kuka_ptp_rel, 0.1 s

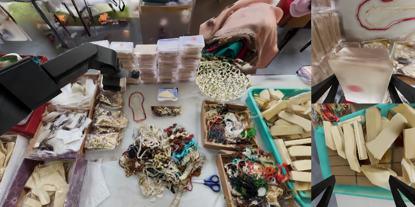R joints -65 71 89 -59 38 83 -53, 391 -592 223, -26 24 -93, 94 -13 -30, 90. L joints 51 -32 -64 73 28 -50 -70, 607 214 158, 23 15 -96, -97 1 -23, 77. Torso joints 20. Base. Camera 213 25 648, 50 1 -87, 0 -100 -1

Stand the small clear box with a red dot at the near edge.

R: GRIP(89.8)
L: PTP_REL {A1 0.00, A2 -0.01, A3 0.00, A4 0.10, A5 0.00, A6 0.00, A7 0.00}
L: GRIP(36.5)
